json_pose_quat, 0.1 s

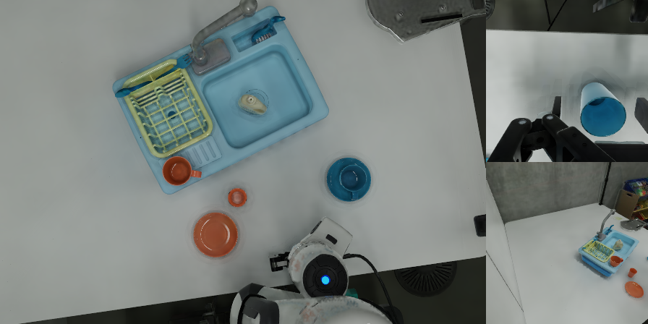R 323 -138 38, 0 0 -100, 1 100 0, 76. Camera 459 -38 1154, 7 -1 -100, -17 -99 0
{"arm": {"position": [0.323, -0.138, 0.038], "rotation": [0.001, -0.003, -1.000, 0.001], "gripper": 0.076}}

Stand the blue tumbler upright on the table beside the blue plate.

{"arm": {"position": [0.322, -0.138, 0.041], "rotation": [0.001, -0.004, -1.000, 0.001], "gripper": 0.035}}
